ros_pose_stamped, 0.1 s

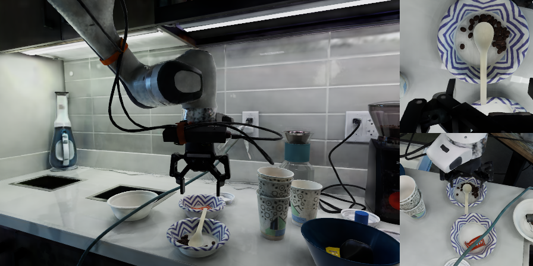R 555 89 113, 0 -1 -100, -74 68 0, 88. Camera 261 -408 323, 51 86 -9, 86 -51 -1
pose: {position: {x: 0.5555, y: 0.0893, z: 0.1133}, orientation: {x: 0.402, y: -0.916, z: 0.003, w: 0.002}}
gripper: {position: 0.0880}

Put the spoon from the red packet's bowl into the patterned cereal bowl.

finished: true
